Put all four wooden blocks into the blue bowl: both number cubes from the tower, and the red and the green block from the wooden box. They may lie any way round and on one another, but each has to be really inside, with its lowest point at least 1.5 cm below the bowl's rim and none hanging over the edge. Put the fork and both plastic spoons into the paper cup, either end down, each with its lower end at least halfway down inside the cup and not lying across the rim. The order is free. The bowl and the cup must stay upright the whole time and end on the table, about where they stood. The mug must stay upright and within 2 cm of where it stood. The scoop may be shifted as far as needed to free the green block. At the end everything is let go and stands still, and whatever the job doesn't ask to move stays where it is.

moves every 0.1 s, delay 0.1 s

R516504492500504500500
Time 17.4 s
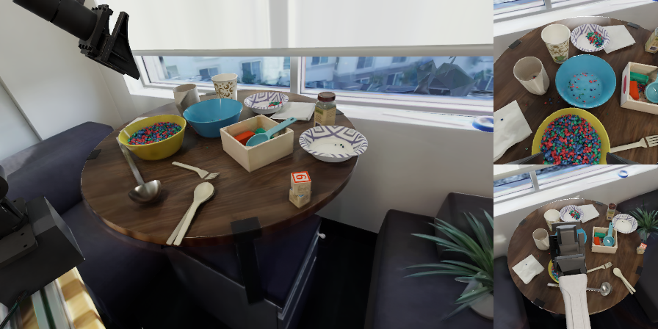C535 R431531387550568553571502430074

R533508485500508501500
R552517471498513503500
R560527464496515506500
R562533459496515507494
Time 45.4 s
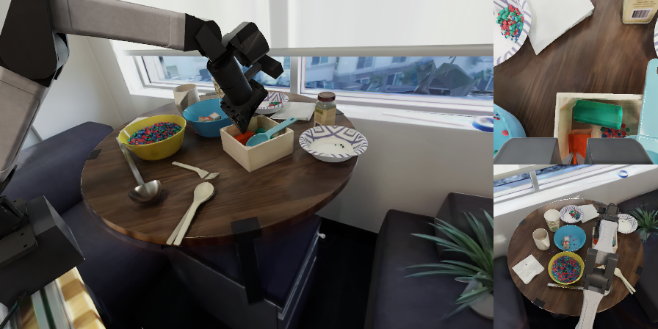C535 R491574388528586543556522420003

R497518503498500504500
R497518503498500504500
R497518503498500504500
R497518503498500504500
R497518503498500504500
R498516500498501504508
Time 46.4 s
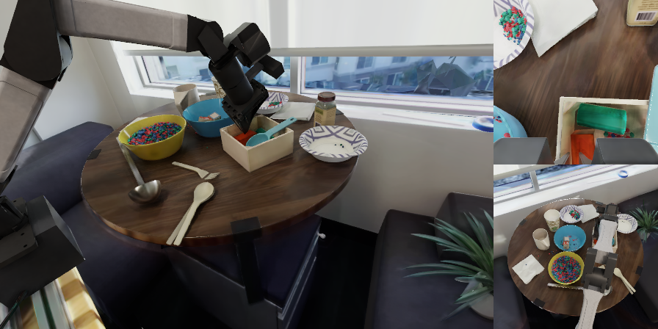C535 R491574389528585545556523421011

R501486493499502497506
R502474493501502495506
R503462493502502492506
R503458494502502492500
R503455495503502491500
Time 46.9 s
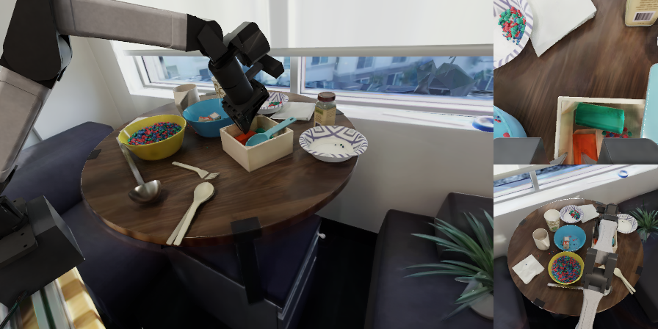C535 R491574389528585544556523420016

R504456495503502491500
R504458495503502492500
R503463495502502492500
R503466495502502493500
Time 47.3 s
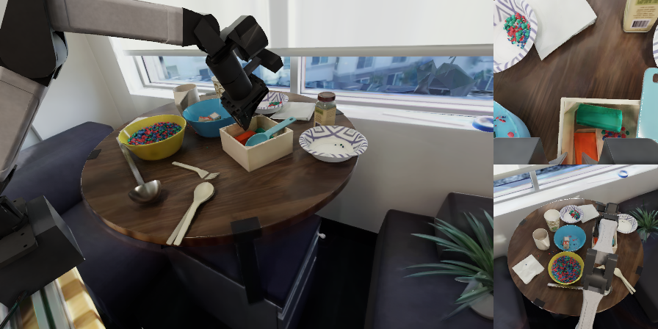C535 R492571389530584545556522420016

R503466495502502493500
R503466495502502493500
R503471493501499493508
R502482492500495495508
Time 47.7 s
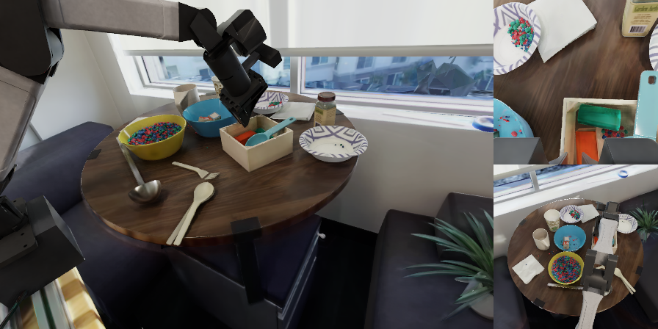C535 R492566389533583546557521421020

R500496492499493497511
R500507490498492500507
R500509489499493501511
R501510491499494501506
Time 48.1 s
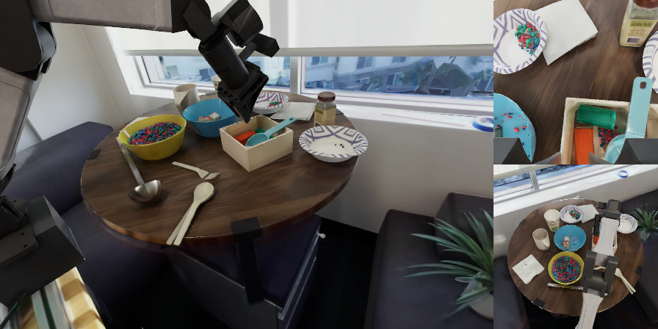C535 R492564386533583546561518423033

R501509494500496501500
R499509497500497502500
R498509499500497502500
R498509499501497502500
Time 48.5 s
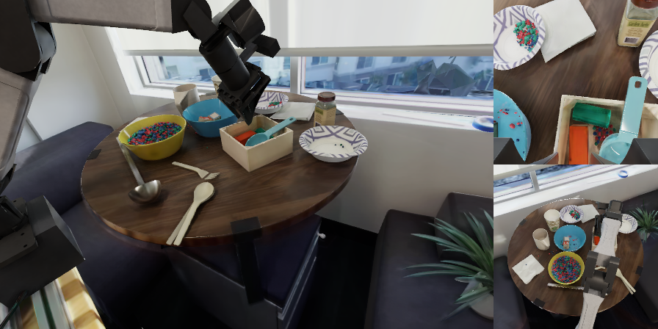C535 R492564385533583546563517424038

R498509499501498502500
R498509499501498503500
R500506499
R501505499
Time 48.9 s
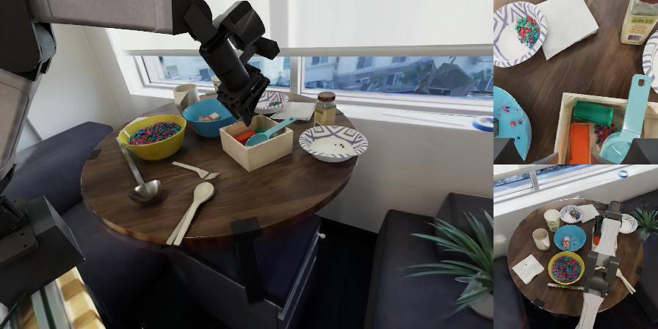C535 R492565385531583547564518425038

R501505500
R501505500
R501504501
hold
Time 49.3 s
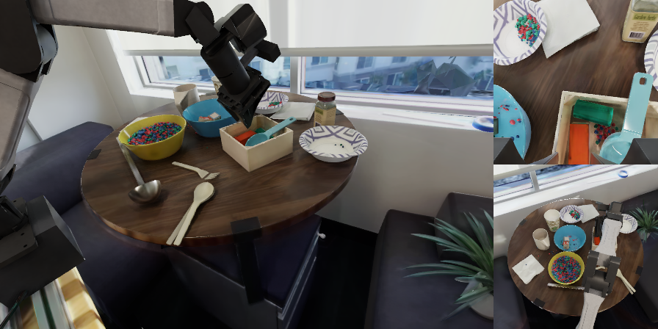C535 R491567385530583547564519426038

R502498501
R503496501
R503496501
R502497500
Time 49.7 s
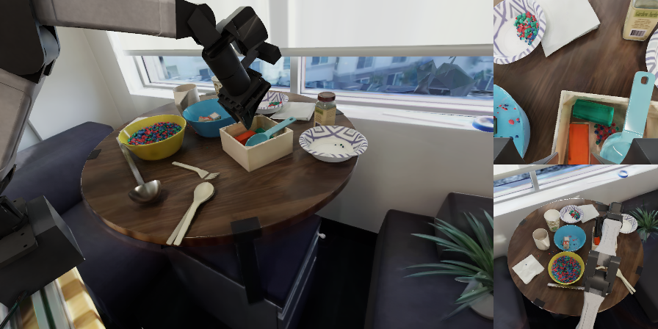C535 R492567385530583547564519426038

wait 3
R501504503500498499500
R501509506499496499500
R500516505499496500500
R500521504499497502500
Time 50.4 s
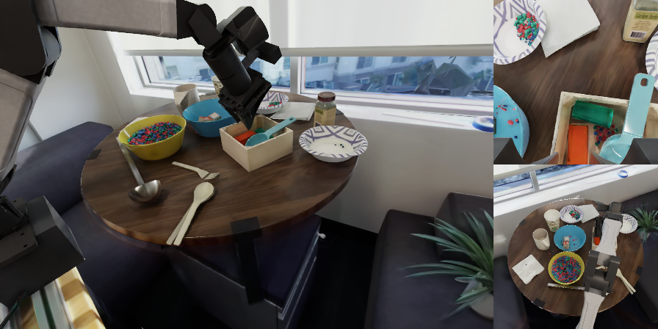C535 R492569385529583547565519427038

R500521502499499503500
R499522501499499503500
R499518501499499503500
R499515501
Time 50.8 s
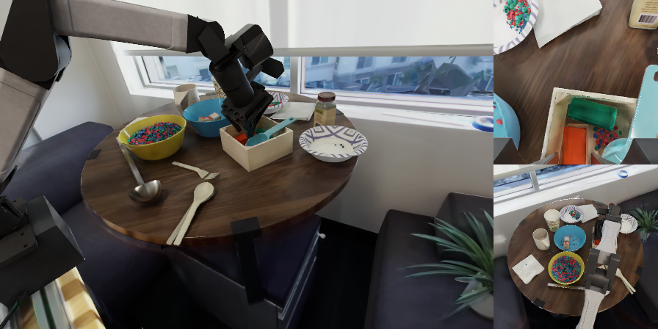C535 R492576385525585546565520427038

R499513501499499502500
R499512501
R499509501
R498509501
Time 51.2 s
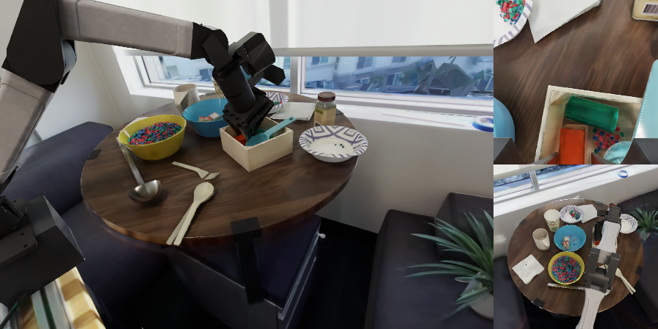C535 R492578385524586545565521427038

R498509501
R498509501
R498509501
R498509501
R497508500
R496508500
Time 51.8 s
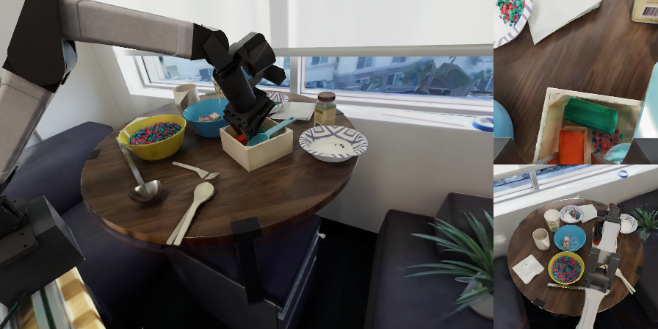C535 R492578385525585546565520427038

R496507500
R496507499
R496506499
R498504499
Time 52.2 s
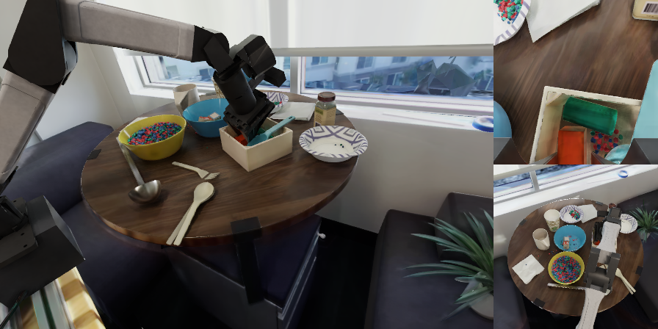C535 R492580385523586545565521427038

R500498500
R501495500
R501496500
R501496500
R501496501
R501496501
R501496500
R501496500
R501496500
R501496501500501500462
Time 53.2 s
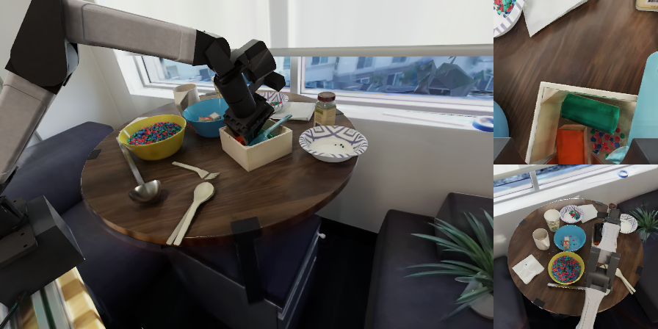C535 R491581384522586545565521427038

R501496500500501500462
R501496500500501499474
R502495500500501499475
R501496500500501500475
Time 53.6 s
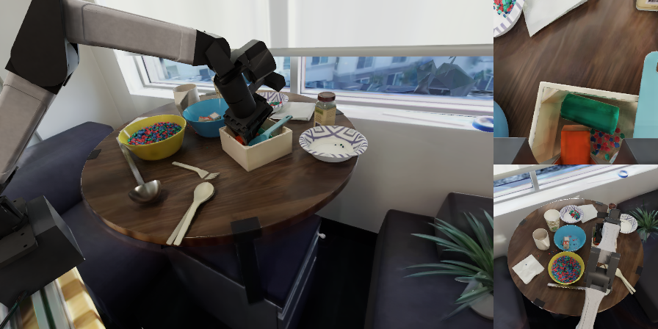C535 R491581384522586545565521427026

R499488496503505500490
R497480491505510500490
R494463492505508496490
R495446493506506493490
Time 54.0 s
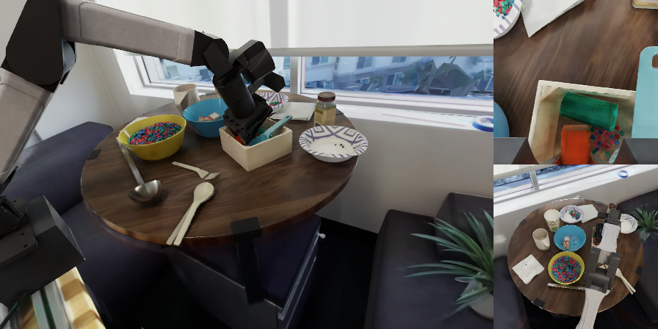C535 R489581383523586545561523424026

R497430496505504489490
R496419498505504488490
R495413508505503487490
R497412518504503485490
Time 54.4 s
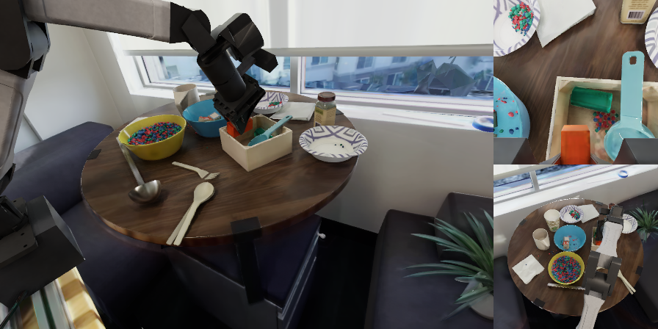C535 R487564382529583547560522423026

R497429535502502485490
R490443550501500487490
R477473559498497493490
R470498560495496498490
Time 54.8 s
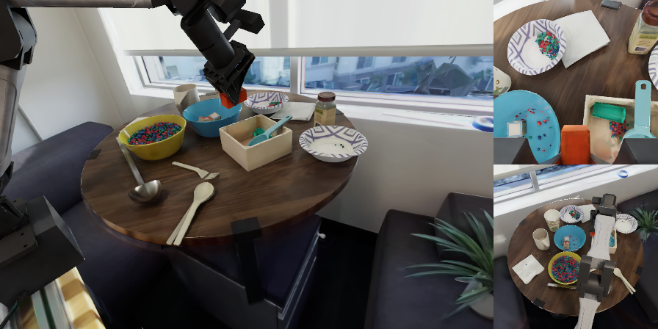C535 R483552397535581548564517425026

R470522545492497503490
R474539532490498507490
R484549514489500509490
R492549504490502509490
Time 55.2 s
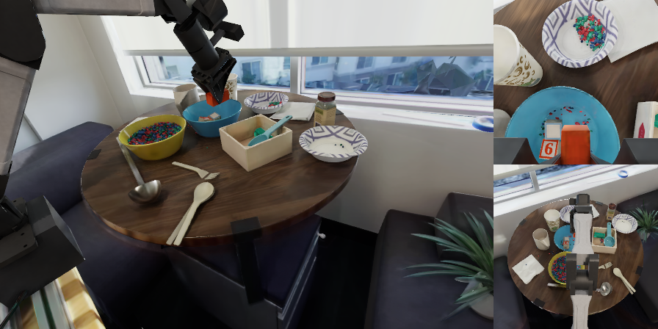C535 R471565411523588542569515429026

R500533499494503505490
R503518499496502502490
R505502500
R505495502
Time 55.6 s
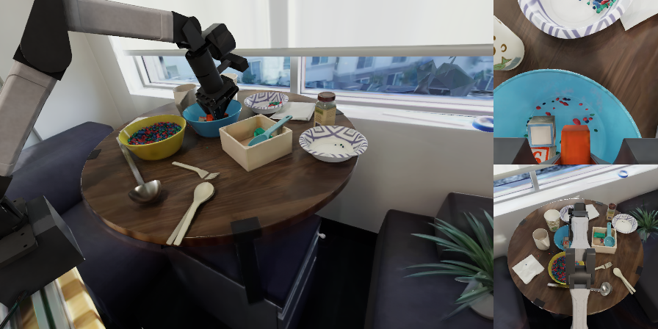C535 R470576410517592534567515427026

R506492502501501497490
R506491503501501497490
R506491503501501497490
R506491503501501497490
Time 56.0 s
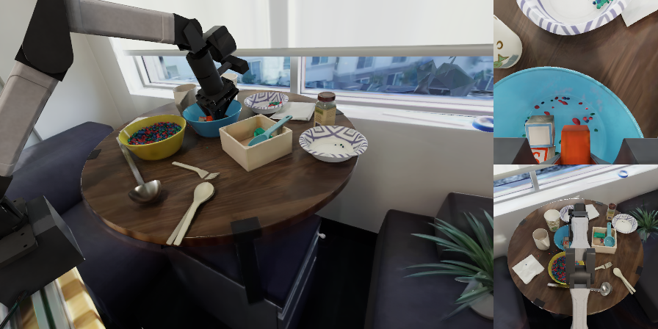C535 R470576410517592534567515427026

R505492502501501498490
R503495501
R501497500
hold
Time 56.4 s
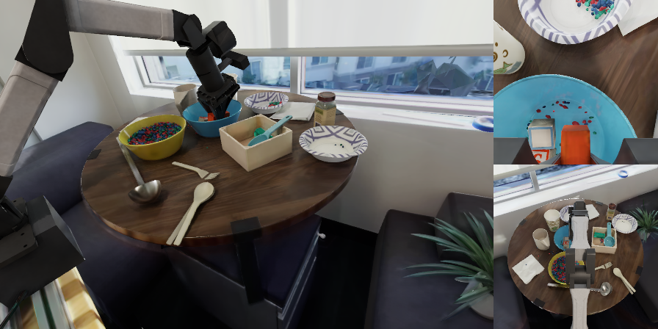C535 R471574410519592535567514427026

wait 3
R500500500500500500514
R500500500500500500512
R500500500501500500511
hold
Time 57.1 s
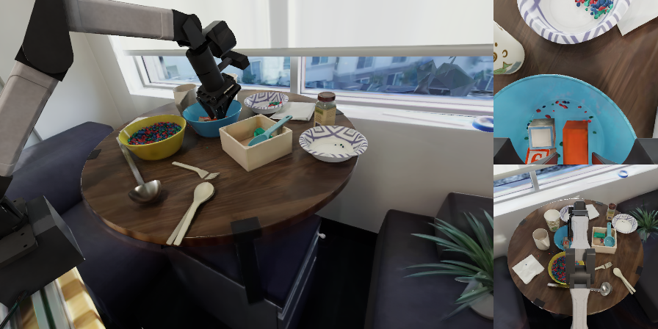C535 R471574410519592535567514427036

hold
hold
hold
hold
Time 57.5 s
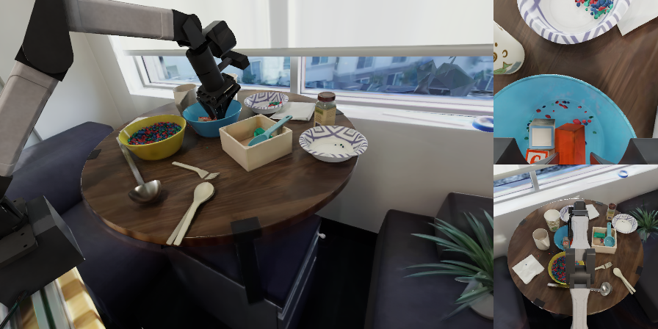C535 R471574410519592535567514427036

R501484498500493494500
R501468496500486489500
R499454493499476484500
R499441492499468479500
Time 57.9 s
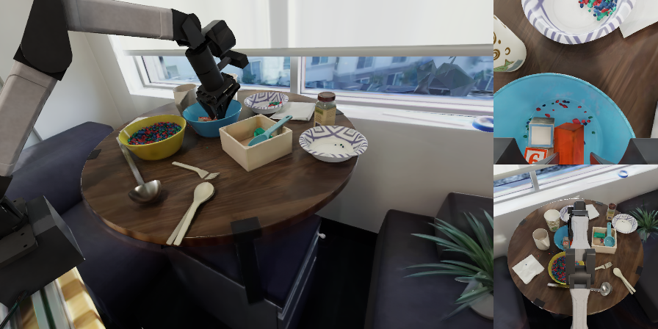C535 R471572409520591536573510433036

R503438488499463475500
R505444486497459474500
R516457483496458474500
R527466482496457473500
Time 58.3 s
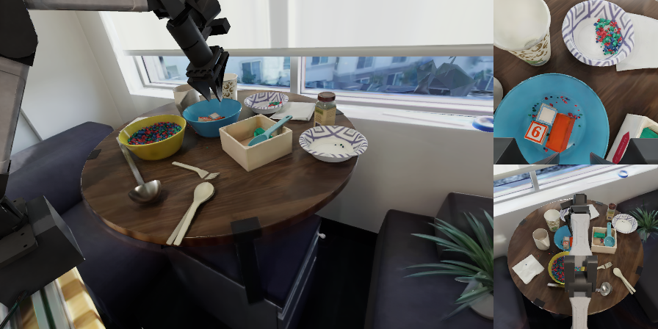C535 R473554406528585543592488463036

R541477473496458473500
R548483466495459473500
R546493467494459475500
R542503473492459477500
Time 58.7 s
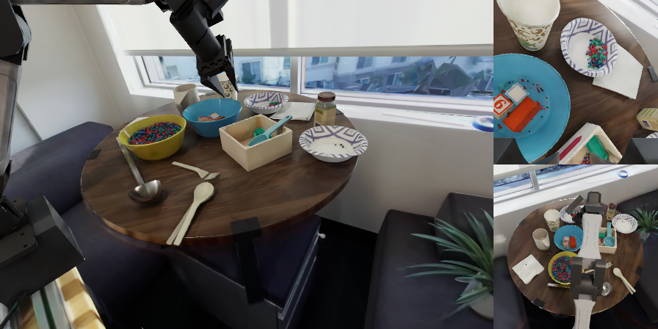C535 R489550394532580550593464497036

R532520485492461483500
R526536493491464488500
R518545500493472494500
R512544502495480498500
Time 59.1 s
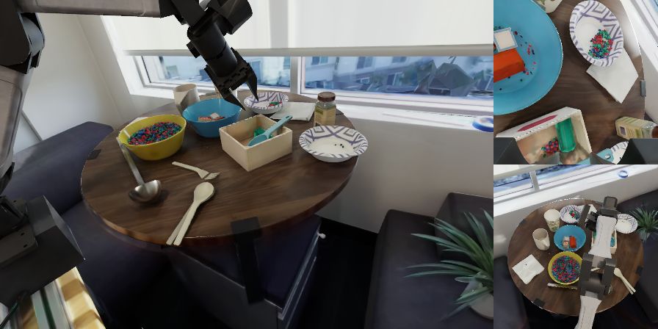C535 R498560388526582551585455529036

R508534504498487500500
R507525505500491501500
R507517505501494500500
R507512505502496500500
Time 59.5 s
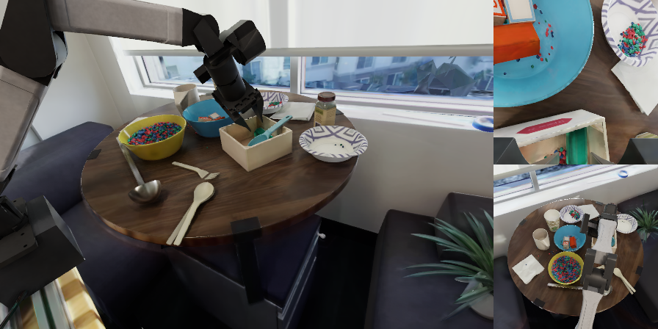C535 R499572388519585550583459538036

R506506504502497499500
R505502503502497499500
R505500503502497499500
R504499503502498499500
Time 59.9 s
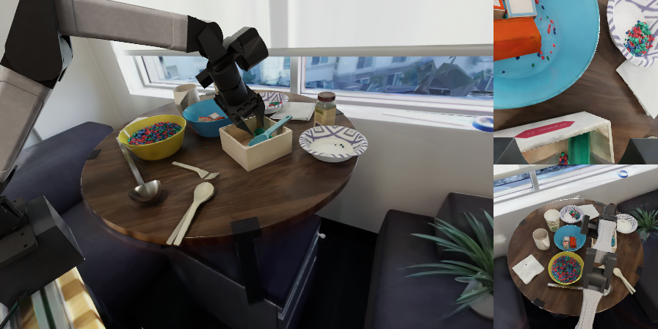C535 R499573389518585550583459539036

R504500503502498499500
R504500503502498499500
R504500502
R503500501
hold
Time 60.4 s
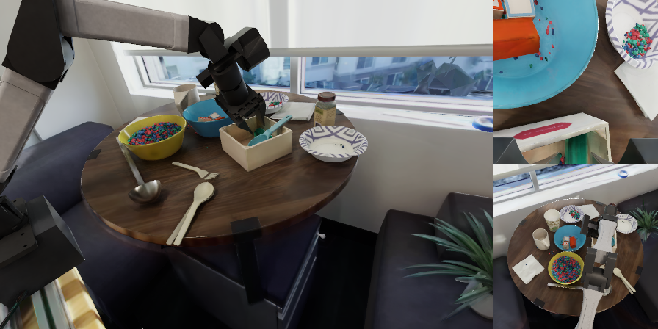C535 R500573389518584551582458540036

hold
hold
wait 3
R503504501
R507506502501500498500
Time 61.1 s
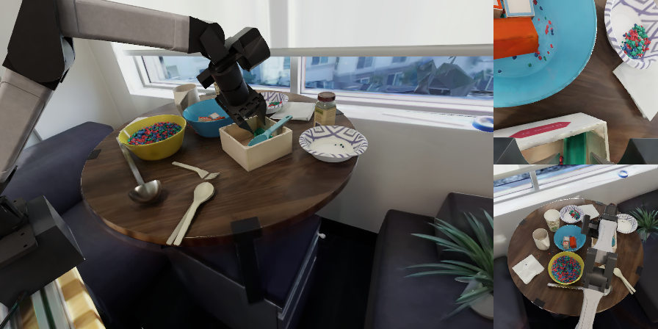C535 R501573390518583552581457540036

R507510502
R504513501
R500516499
R500517499
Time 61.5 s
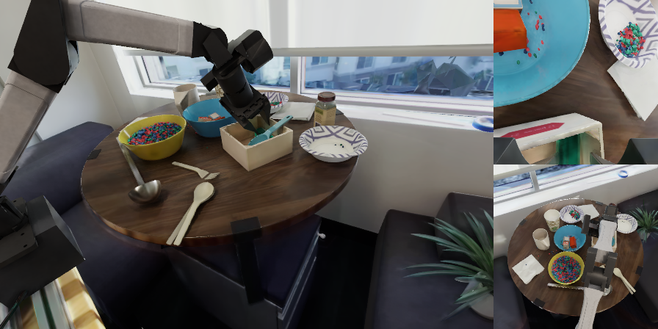C535 R504575391521582553580454539036

R498516499499500503500
R497516499499500503500
R497512499
R498506499
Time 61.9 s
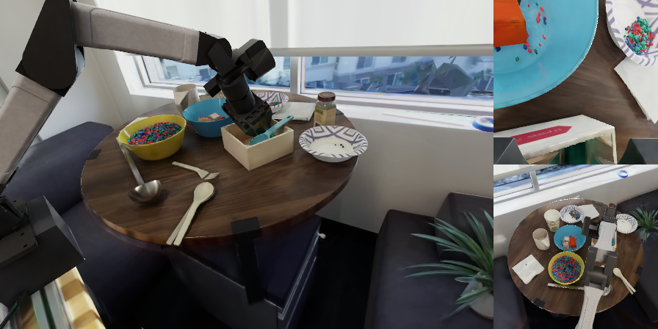C535 R504579391520583553581456539036

R498503499
R498503499
R498503499
R498503499
R498503499
R498503499
R498503499
R498503499
R498503499
R498503499
R498502499
R498503499500500501464
R498502499500500501464
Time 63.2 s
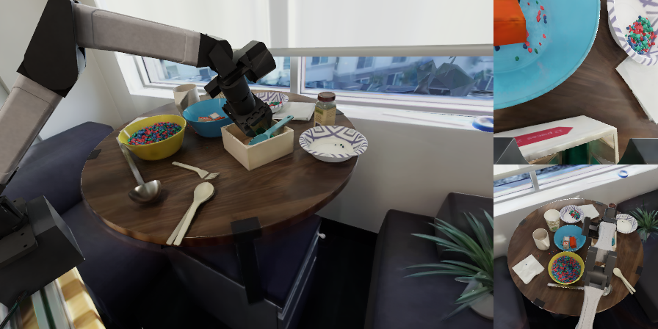C535 R504579391520583553581456539029

R498502499500500501472
R498502499499500501473
R498502500499500501473
R497494498
R496486497500500500490
R495471498501500498490
R495456499501500495490
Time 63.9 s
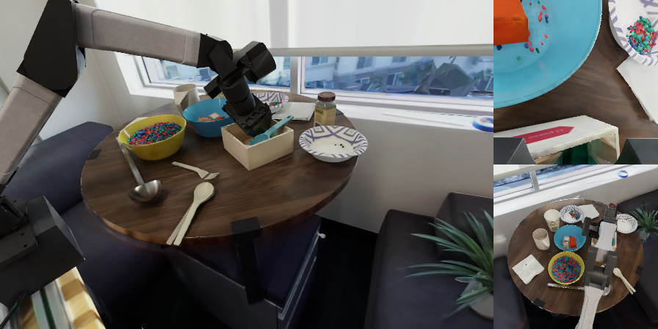C535 R503579390518583553581457540028

R495438500504504493490
R498421502506508490490
R499416499509518493490
R499421495510527498490
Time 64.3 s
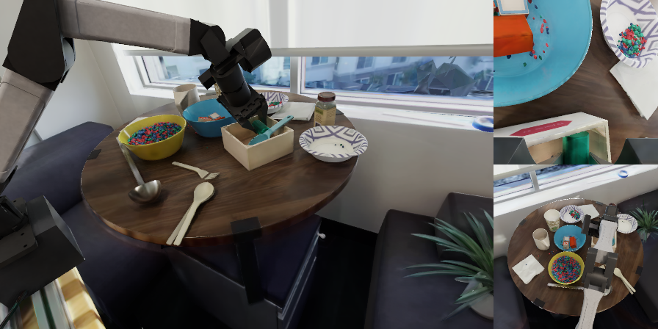C535 R502567390523581554582454534028

R493437495511536505490
R488448497512543509490
R474453512512546512490
R461455527513546513490
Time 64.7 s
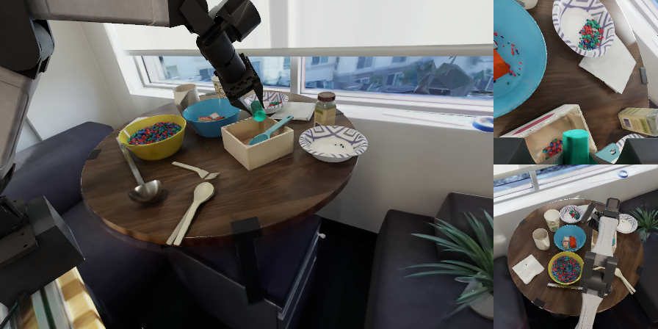C535 R499558388534580550593462498028

R448459542514545514490
R442465549514545516490
R445473551514544516490
R451479551514542514490
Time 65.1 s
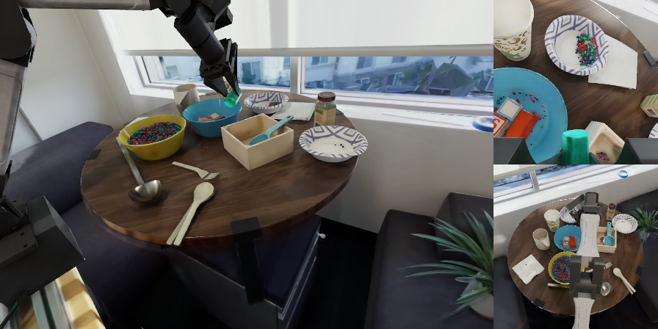C535 R480555405534583544591483461028

R468492543512538511490
R479508534509534511490
R490527522503526511490
R496540513499520510490
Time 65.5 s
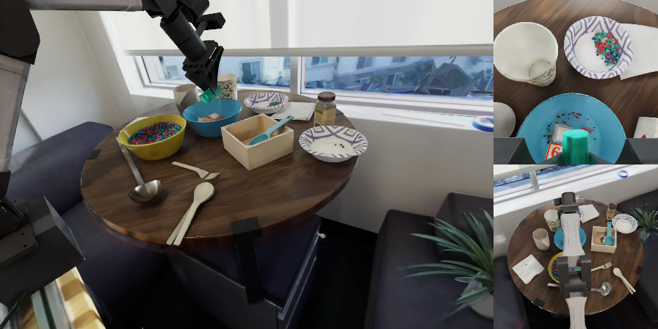C535 R468559418534585539577499436028

R500530507498513506490
R502515504498509502490
R503498505500506498490
R504492506501504497490
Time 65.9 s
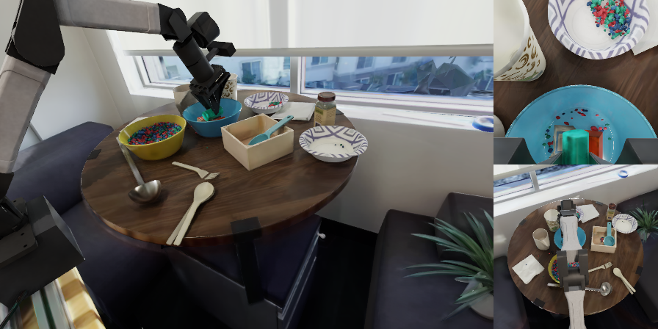C535 R468570417530590532570502429028

R503492506501503497490
R503492506501502497490
R503492506501502497490
R503492506501502497490
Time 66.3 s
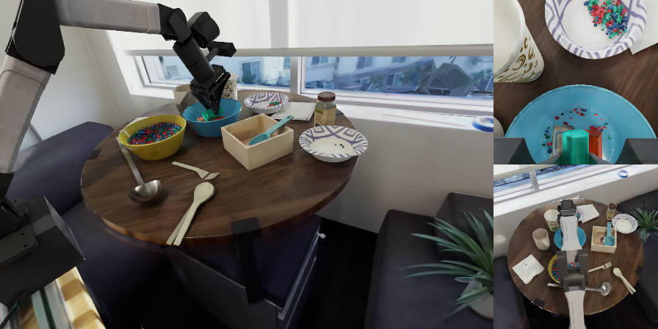C535 R468570417531590532569502428028

R503492506501501497490
R502492505
R501494503
R501496501
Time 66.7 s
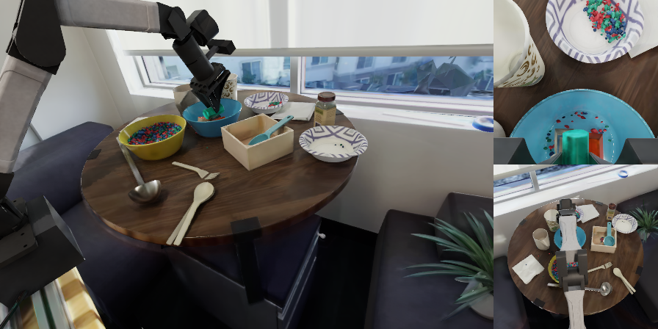C535 R468569419533589532568501427028

R501498500
R501498500
R500498500
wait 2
R500499500500500500514
R500499500500500500511
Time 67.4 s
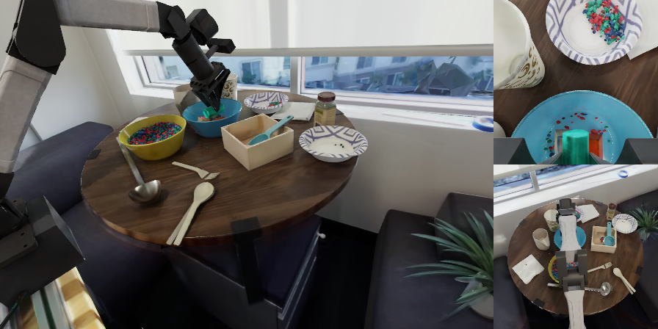C535 R469569419533589532568500427029

R500499500500500500510
hold
hold
hold
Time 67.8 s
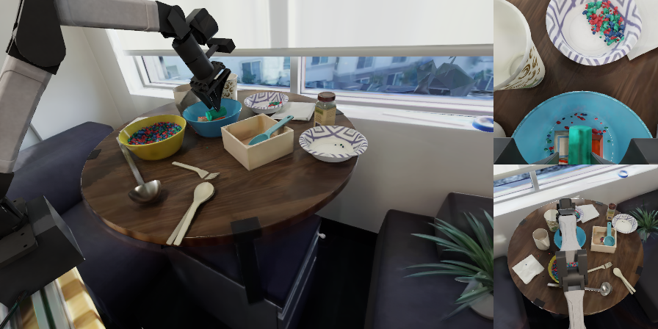C535 R469569419534589532568500427037

hold
R498482495505511501500
R496465490509522502500
R495451475511531503500
R496438462513536502500
